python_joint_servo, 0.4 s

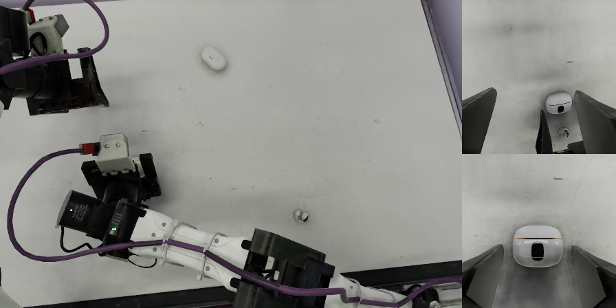R joints 66 145 118 -31 50 50, 334 174 33, 84 1 -54, 2 -100 1, 70. L joints -4 117 102 -52 11 -6, 453 239 125, 38 -22 -90, -5 -98 21, 83. Camera 135 -11 771, 27 -3 -96, -11 -99 0
right.servo_j([1.154, 2.538, 2.056, -0.537, 0.873, 0.867])
right.gripper.move(0.070)
left.servo_j([-0.071, 2.044, 1.780, -0.902, 0.198, -0.104])
left.gripper.move(0.083)

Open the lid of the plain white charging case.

right.servo_j([1.158, 2.519, 2.052, -0.565, 0.869, 0.879])
left.servo_j([-0.078, 2.046, 1.786, -0.898, 0.188, -0.107])
left.gripper.move(0.084)
